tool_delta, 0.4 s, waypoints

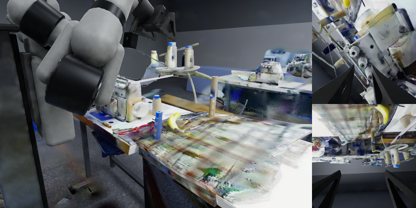R 24 -28 655, 58 62 53, -65 -4 76, 89. L -234 185 1022, 76 50 42, -62 75 22, 34. Camera 388, 0 28 96, 100 0 0

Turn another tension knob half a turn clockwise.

L498505507500499490501
